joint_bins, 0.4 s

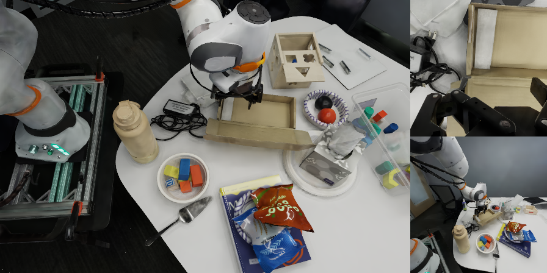R joints -8 18 12 -131 -5 148 107, 529 46 110, -1 1 -100, 99 -17 -1, 86. Camera 409 -407 804, 3 45 -89, 100 -6 0

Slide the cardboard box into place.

130 135 126 133 126 129 131 253
